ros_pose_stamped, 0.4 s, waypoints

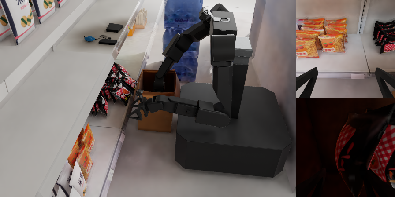R 327 -184 113, -3 -4 -100, 100 -2 -3, 63. L 437 232 363, 91 1 -41, 0 -100 -1, 100. Camera 155 1563 1371, 12 -82 -56, -99 -14 0
right_pose: {position: {x: 0.3270, y: -0.1843, z: 0.1127}, orientation: {x: 0.713, y: 0.701, z: -0.022, w: 0.003}}
right_gripper: {position: 0.0634}
left_pose: {position: {x: 0.4365, y: 0.2319, z: 0.3631}, orientation: {x: -0.839, y: 0.003, z: -0.545, w: 0.007}}
left_gripper: {position: 0.0996}

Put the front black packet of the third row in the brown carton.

right_pose: {position: {x: 0.3385, y: -0.1742, z: 0.2723}, orientation: {x: 0.707, y: 0.707, z: 0.000, w: -0.002}}
right_gripper: {position: 0.0649}
left_pose: {position: {x: 0.4365, y: 0.2329, z: 0.3653}, orientation: {x: -0.839, y: 0.003, z: -0.544, w: 0.007}}
left_gripper: {position: 0.0994}
